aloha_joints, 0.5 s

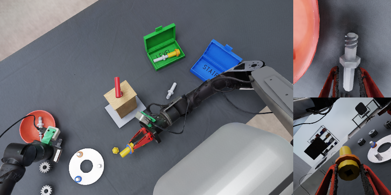R joints -6 148 -73 -76 19 73, 291 58 126, 1 100 10, 71 6 -70, 25. L joints -21 136 -92 15 69 10, 481 318 25, 6 -8 -99, -84 -54 0, 27. Camera 222 61 919, 21 -17 -96, -63 -77 0
[-0.366, 2.380, -1.607, 0.262, 1.196, 0.177, 0.27, -0.109, 2.592, -1.282, -1.325, 0.329, 1.270, 0.25]

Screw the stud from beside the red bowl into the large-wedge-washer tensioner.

[-0.343, 2.399, -1.637, 0.275, 1.194, 0.182, 0.00, -0.104, 2.591, -1.277, -1.319, 0.323, 1.259, 0.06]
